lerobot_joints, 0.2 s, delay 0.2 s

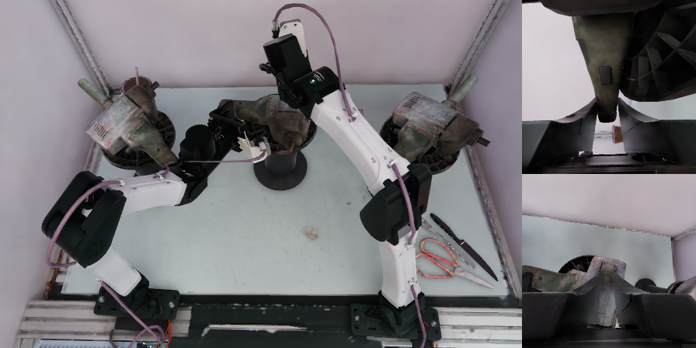R joints 36 116 125 -46 32 9, 463 -53 307, 85 1 -52, 11 -98 17, 24. L joints -32 92 44 43 -2 81, 431 99 238, 88 -46 -6, -13 -12 -98, 39. Camera -192 -49 967, 52 8 -85, 8 -100 -4
{"right_j1.pos": 35.8, "right_j2.pos": 116.0, "right_j3.pos": 125.0, "right_j4.pos": -46.3, "right_j5.pos": 31.6, "right_j6.pos": 8.9, "right_grip.pos": 28, "left_j1.pos": -31.8, "left_j2.pos": 92.1, "left_j3.pos": 44.4, "left_j4.pos": 43.4, "left_j5.pos": -1.8, "left_j6.pos": 81.4, "left_grip.pos": 46}

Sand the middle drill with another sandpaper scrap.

{"right_j1.pos": 37.9, "right_j2.pos": 110.0, "right_j3.pos": 114.0, "right_j4.pos": -41.8, "right_j5.pos": 32.6, "right_j6.pos": 9.0, "right_grip.pos": 0, "left_j1.pos": -31.8, "left_j2.pos": 92.1, "left_j3.pos": 44.4, "left_j4.pos": 43.4, "left_j5.pos": -1.8, "left_j6.pos": 81.4, "left_grip.pos": 0}
